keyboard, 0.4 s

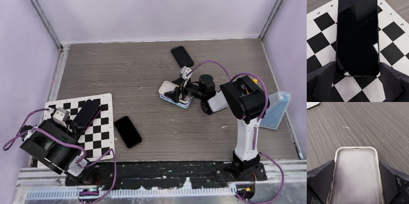R 45 887 590, -87 14 48, 48 2 88, 75. L -379 897 413, 45 39 80, 88 -3 -48, 71. Camera 948, -3 86 50, 100 4 0

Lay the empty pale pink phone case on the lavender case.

R> f1 z15 L> r3 z18
